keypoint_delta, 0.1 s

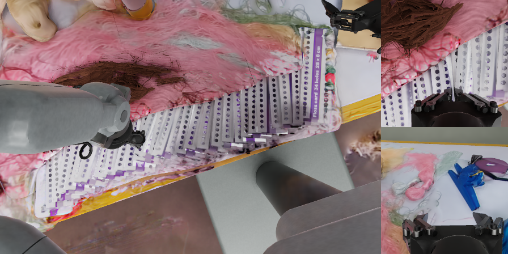R 263 703 311, -36 58 73, 89 -2 45, 89. L -223 809 -20, -5 98 -19, 97 0 -25, 7. Camera 872, -9 100 3, 100 9 0

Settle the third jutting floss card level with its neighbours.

L491471494539501492458500513
